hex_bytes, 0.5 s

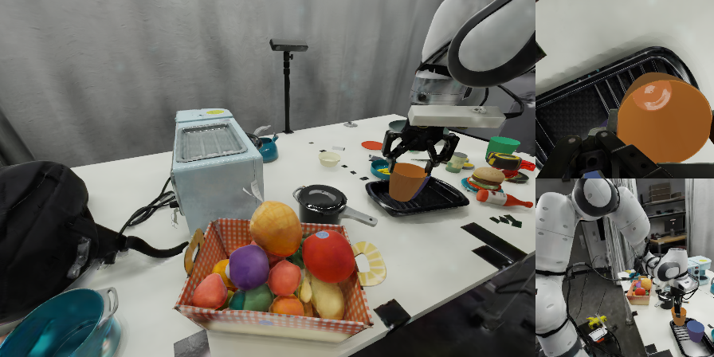R 340 282 467, 0 100 -1, -97 0 25, 76. Camera 403, -2 53 85, 100 3 0

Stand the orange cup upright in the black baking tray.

8037FD800800800800966
